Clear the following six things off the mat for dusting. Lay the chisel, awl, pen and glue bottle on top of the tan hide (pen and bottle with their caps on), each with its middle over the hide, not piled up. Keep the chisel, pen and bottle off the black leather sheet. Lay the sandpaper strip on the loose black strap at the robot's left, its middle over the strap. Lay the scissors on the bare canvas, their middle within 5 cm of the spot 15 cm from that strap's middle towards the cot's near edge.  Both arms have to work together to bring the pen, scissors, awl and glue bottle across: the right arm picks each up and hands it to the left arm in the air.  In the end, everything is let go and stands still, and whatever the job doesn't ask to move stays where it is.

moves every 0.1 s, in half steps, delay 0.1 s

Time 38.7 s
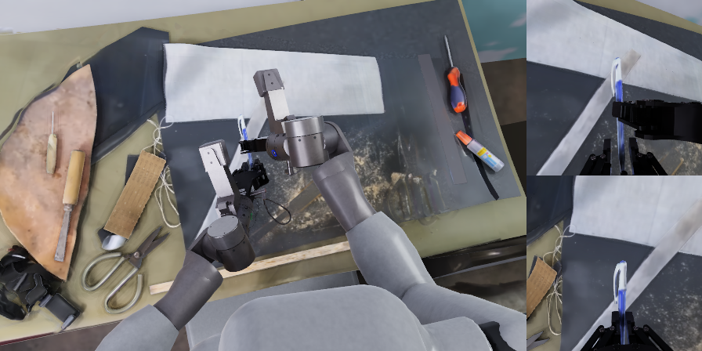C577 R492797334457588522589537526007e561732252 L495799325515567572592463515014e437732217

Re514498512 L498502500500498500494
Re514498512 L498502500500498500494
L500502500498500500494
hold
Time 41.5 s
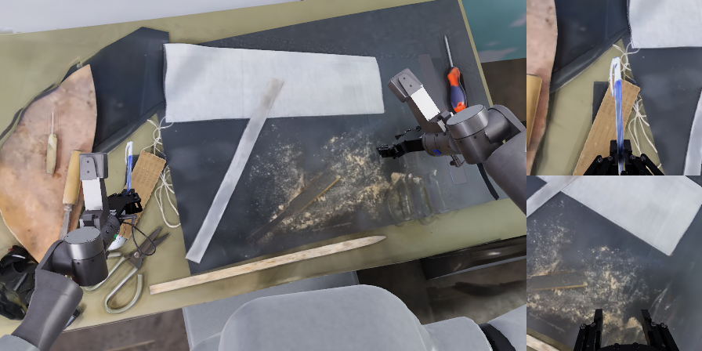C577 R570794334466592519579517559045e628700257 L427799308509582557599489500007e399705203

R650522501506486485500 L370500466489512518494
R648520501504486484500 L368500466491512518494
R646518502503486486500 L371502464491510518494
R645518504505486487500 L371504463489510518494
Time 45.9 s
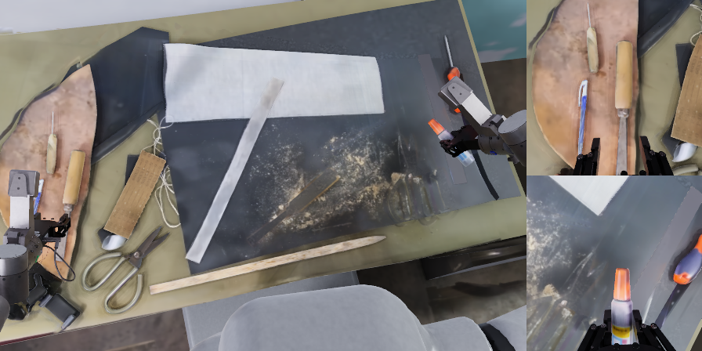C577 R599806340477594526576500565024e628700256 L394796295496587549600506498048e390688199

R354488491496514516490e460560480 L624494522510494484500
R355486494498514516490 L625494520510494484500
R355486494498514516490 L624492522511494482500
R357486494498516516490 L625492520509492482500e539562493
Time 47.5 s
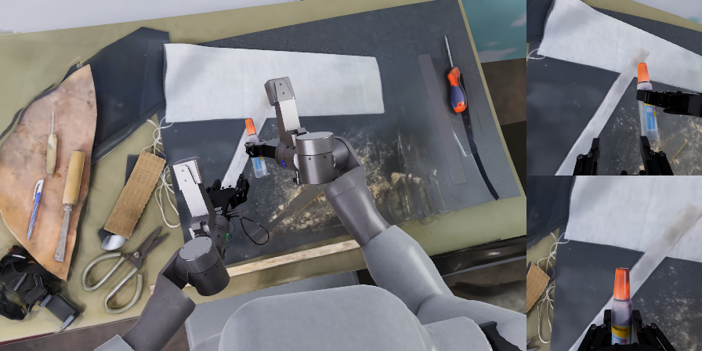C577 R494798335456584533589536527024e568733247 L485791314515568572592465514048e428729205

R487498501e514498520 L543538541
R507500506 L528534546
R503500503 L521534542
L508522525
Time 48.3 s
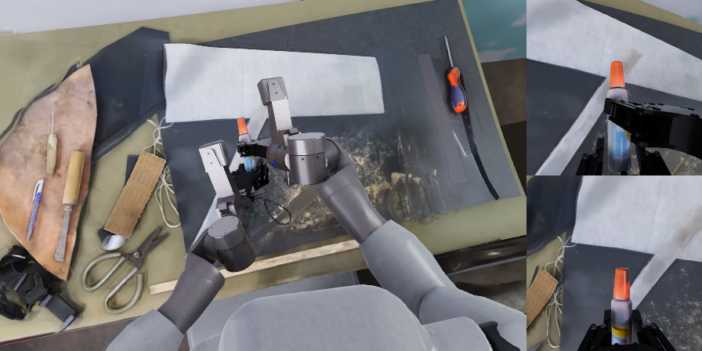C577 R491797335456583533589537525024e569733250 L494800324515568572592463516031e440733214

L500498500500500498485
L500498500500500500485
L500498500500500500486
hold
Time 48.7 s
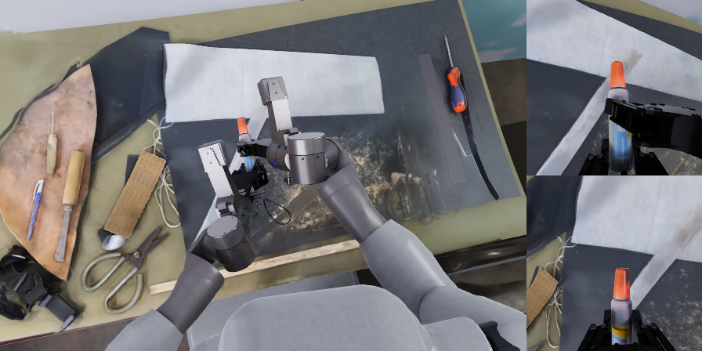C577 R491797335456583533589537525024e570733251 L494800324515568572592463516025e440733214

hold
hold
R500500500500500500527
R500500500500500498527
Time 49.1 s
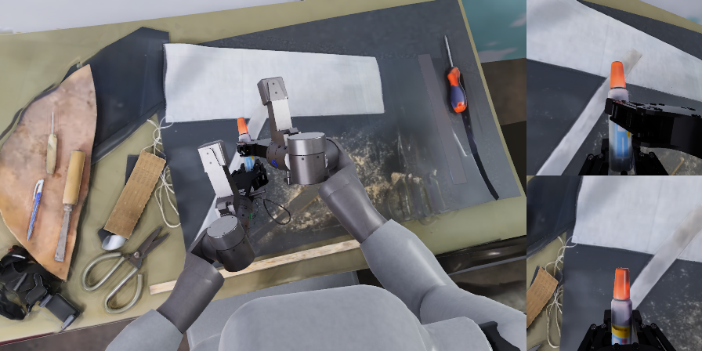C577 R491797335456583533589537525026e570733251 L494799324515568572592463516025e440733214

R515474489500500498521
R528448478500500500505e531502481
R571444478e569500471 L472504497
R613458482 L444504495
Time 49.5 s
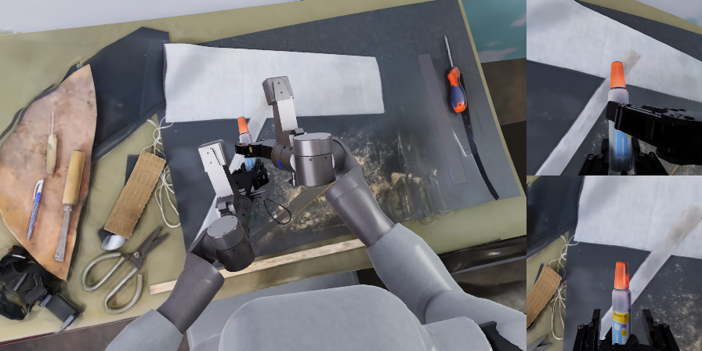C577 R495791332456583533589538525049e575733248 L494799324516568572592463515025e438733214

R642482491 L399502482499502506490
R643496496 L378500470495506511490
R622506497 L365498461490508516490
R596504496 L368494458489510518490
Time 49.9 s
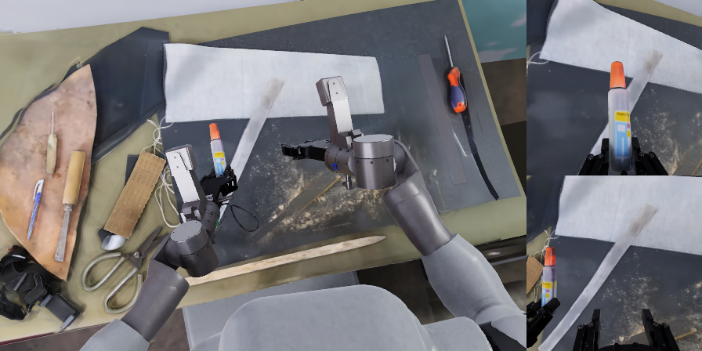C577 R520787331455583533589538526049e593730243 L475800320515570569594467513025e426728209

R548502495e553476503 L369492456491510518490
R519502498e535482510 L367496453489510520490e429446462
L370498452489510520490e436442466
L369498454489510518490
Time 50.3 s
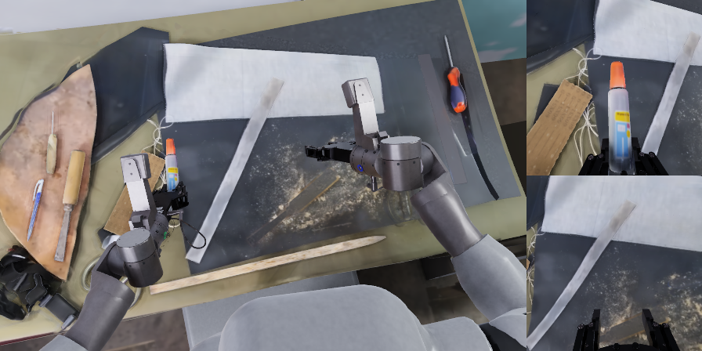C577 R529787330456583533589537525049e603726242 L450799311511577563598480508025e411718202

L367500453487510519490
Re516490512 L365500453489510520490
Re517488514 L367500453489510520490
L364504450489510520490
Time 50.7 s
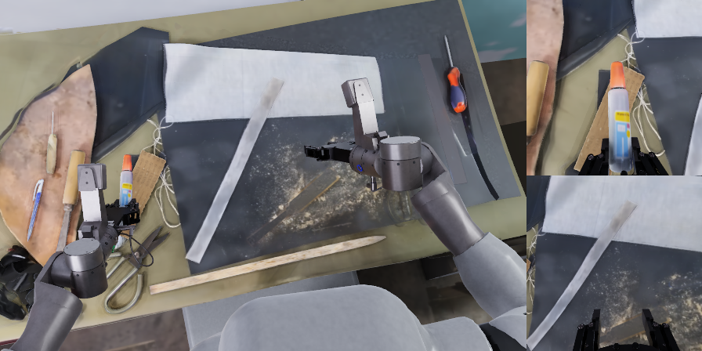C577 R529787331456583533589537525049e604725243 L425799302506583556600492501025e399705198

L363504452489510520490
L361506452487510521490
L365504453487510519490
Re516490512 L369504454489510520490
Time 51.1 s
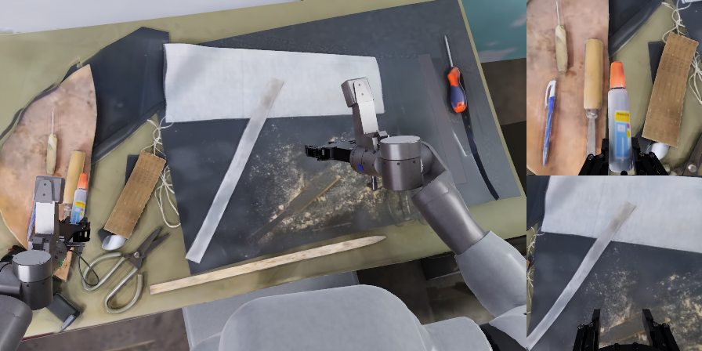C577 R529787331456583533589537525049e605725244 L400800292500587549600504493025e392692197

Re517488514 L395502466492506517490e491472494
L422502475493504511490
L460502486497502505490
L479500493
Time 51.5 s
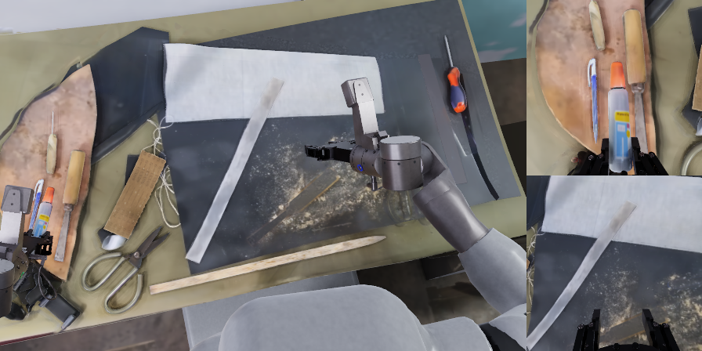C577 R529787331456583533589537525049e606724245 L382800286494590544598513488025e390687196

L496498499
hold
hold
hold
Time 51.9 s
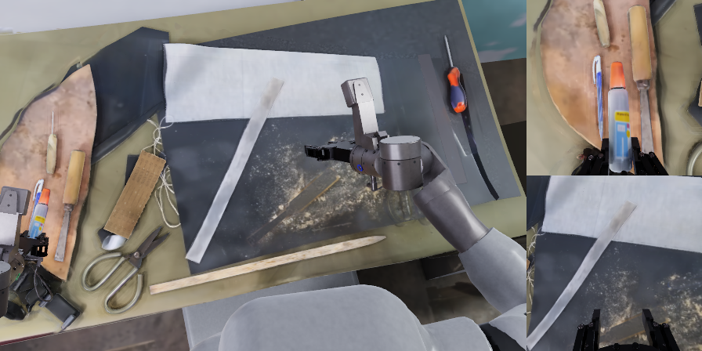C577 R529787331456583533589537525049e607724246 L381800286493590544598513488025e390687196

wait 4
L500524500
L498546500
L502554499
L500548502
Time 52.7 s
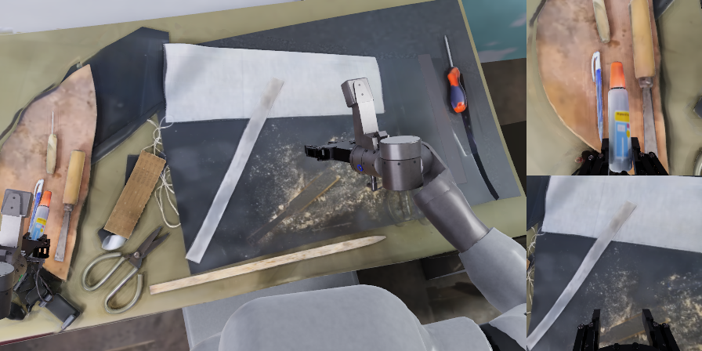C577 R529787331456583533589537525049e607723246 L381806285493590544598514487025e391691197

L501538502
L501532502
L501518502
L501506502
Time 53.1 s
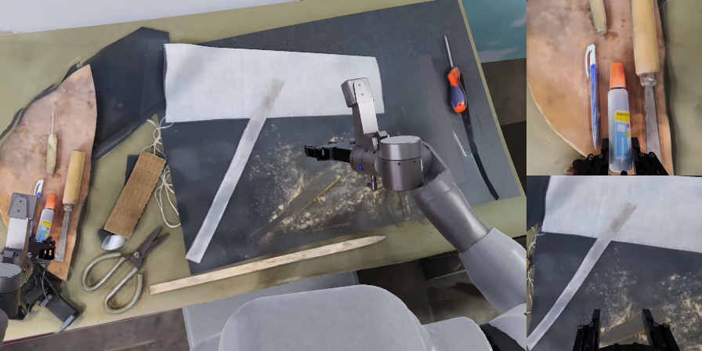C577 R529787331456583533589537525049e607723246 L380813285493590544598514488025e394696198

L501500504502500500514
L501500504502500500511
L501502502500500500509
L502502500
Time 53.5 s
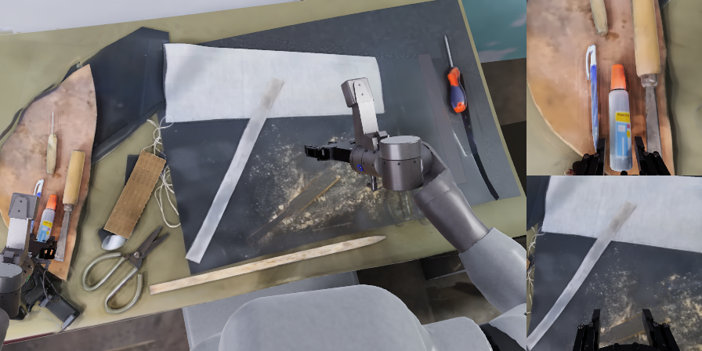C577 R529787331456583533589537525049e607723246 L380813285492589544598514488035e394697198

hold
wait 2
L503468497
L502436490
L511394480
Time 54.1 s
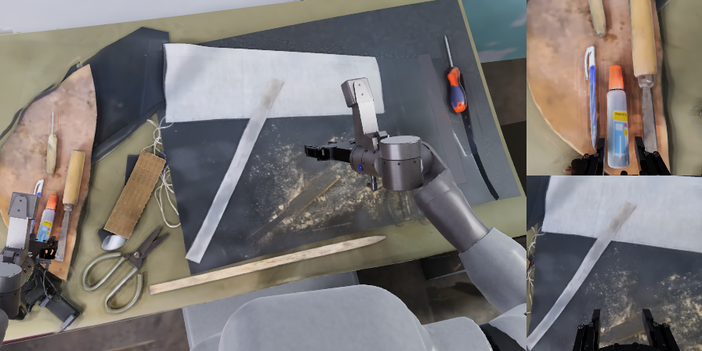C577 R529787331456583533589537525049e607723246 L381809285493589544598514489035e393693197

L525374467
L537392466
L539420468
L526462478
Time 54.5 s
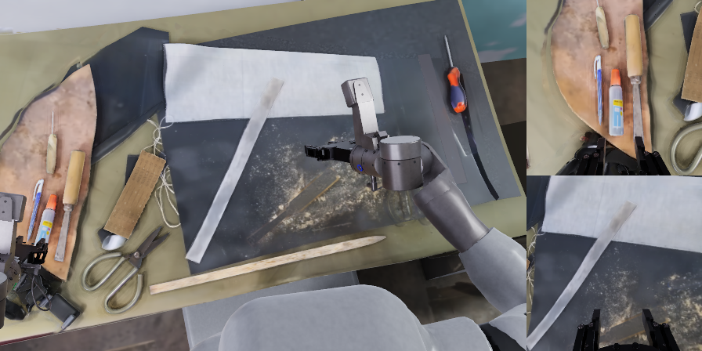C577 R529787331456583533589537525049e607723246 L385788281492589545598514489035e386671195

L509488490
L501502494
hold
hold
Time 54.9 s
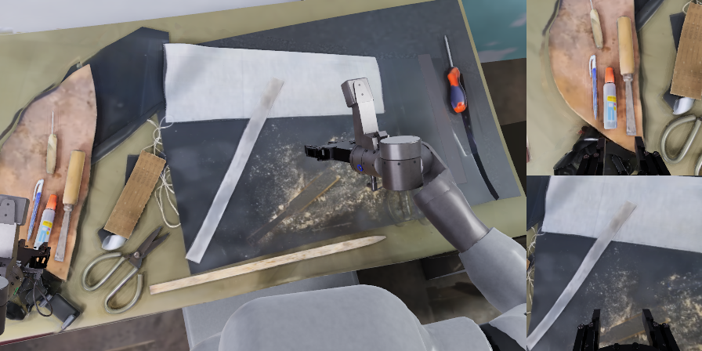C577 R529787331456583533589537525049e607723246 L387784279493589545598514488035e385664197

hold
hold
hold
hold
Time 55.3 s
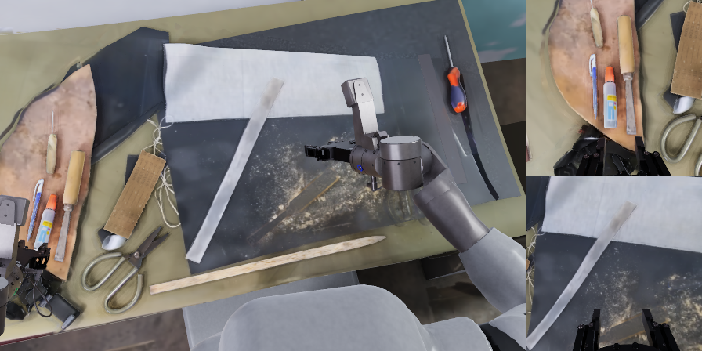C577 R529787331456583533589537525049e607723246 L387784279493589544598514488035e385664197

hold
hold
hold
hold
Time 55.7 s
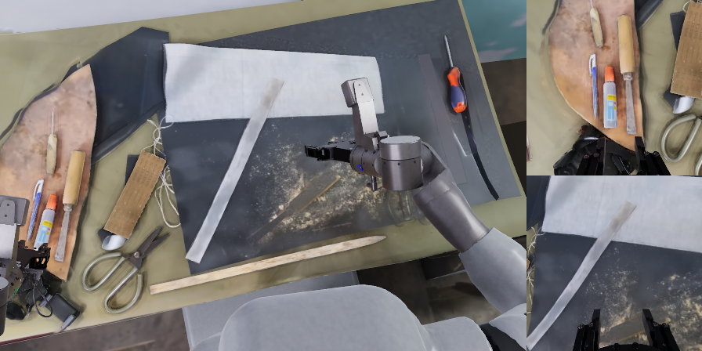C577 R529787331456583533589537525049e607723246 L387784279493589544598514488035e385664197

hold
hold
hold
hold
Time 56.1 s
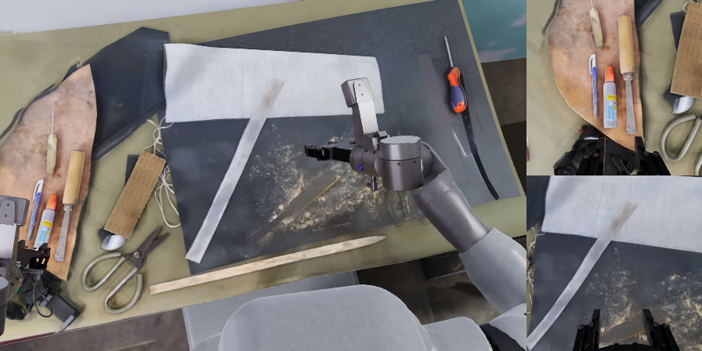C577 R529787331456583533589537525049e607723246 L387784279493589544598514488035e385664197

done
